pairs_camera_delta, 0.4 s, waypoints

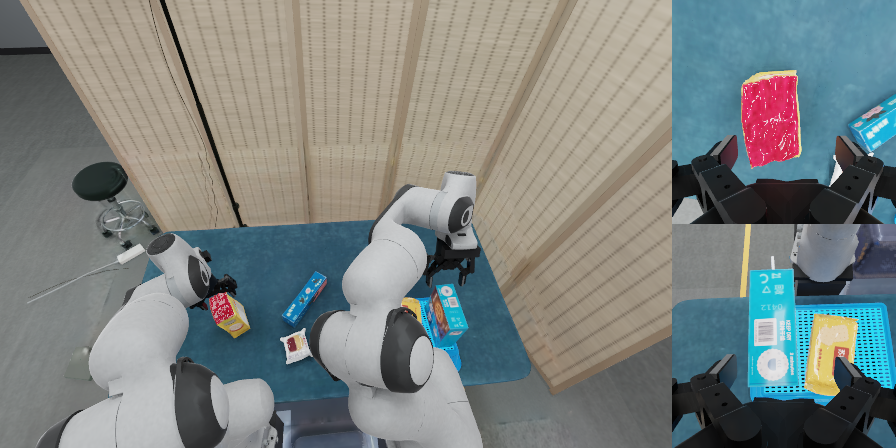R 317 174 951, 2 91 41, -100 4 -3, 85. L -365 240 1027, 14 59 79, 90 -41 15, 85. Camera 1154, 1 -63 -78

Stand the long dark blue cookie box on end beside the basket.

R: position x=-130 y=-35 z=+18 rotation rx=+2.2 ry=+6.2 rz=+8.1 grip=+1 | L: position x=-11 y=+7 z=+6 rotation rx=+0.5 ry=-3.6 rz=-0.1 grip=+1
